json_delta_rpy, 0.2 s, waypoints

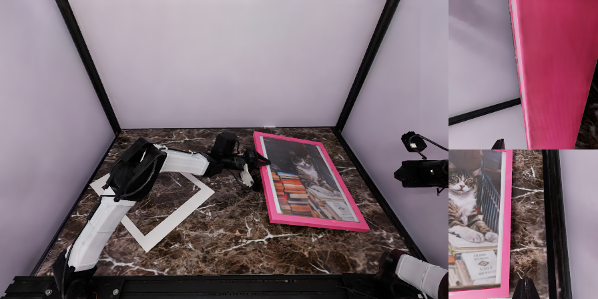R 235 -481 203, 63 1 -77, 0 -100 -1, 0. L 382 -131 91, 12 -94 -31, 4 32 -95, 42. Camera -177 16 671, 75 1 -66, 0 -100 -1

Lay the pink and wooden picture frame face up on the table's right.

{"right": {"position": {"x": 0.1, "y": -0.1, "z": 0.1}}, "left": {"position": {"x": -7.4, "y": 5.7, "z": -31.2}, "rotation": {"roll": 4.6, "pitch": 3.1, "yaw": 0.1}}}
